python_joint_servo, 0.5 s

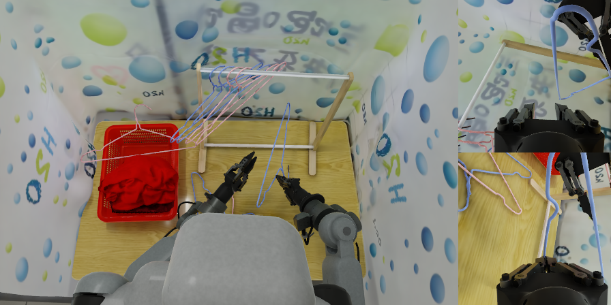R joints 94 -70 -140 124 -56 23 -53, 420 -165 164, 66 45 -60, 57 23 79, 4. L joints 66 -68 13 -105 66 8 -11, 453 -80 245, 81 -58 9, -7 -25 -97, 36. Camera 12 -29 1352, 38 2 -93, 5 -100 0
right.servo_j([1.637, -1.214, -2.436, 2.173, -0.974, 0.399, -0.924])
right.gripper.move(0.004)
left.servo_j([1.155, -1.191, 0.222, -1.827, 1.159, 0.148, -0.196])
left.gripper.move(0.036)

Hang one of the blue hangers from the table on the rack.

right.servo_j([1.665, -1.213, -2.443, 2.155, -0.908, 0.362, -0.918])
right.gripper.move(0.000)
left.servo_j([1.193, -1.129, 0.224, -1.929, 1.081, 0.096, -0.114])
left.gripper.move(0.037)
